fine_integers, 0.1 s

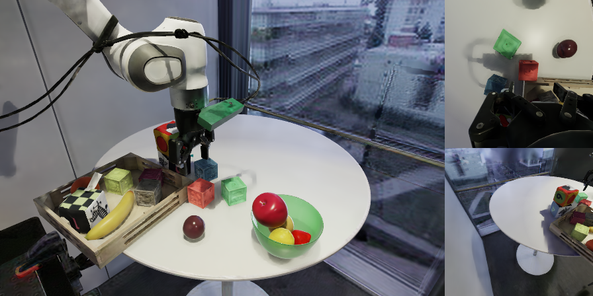R 534 -20 115, 2 0 -100, -98 -22 -2, 85. Camera 190 -490 483, 60 64 -48, 72 -69 0
53379,-2042,11462,-24409,19577,-182,8519

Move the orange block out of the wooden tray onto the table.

54245,-3274,10309,-24512,19774,47,8470
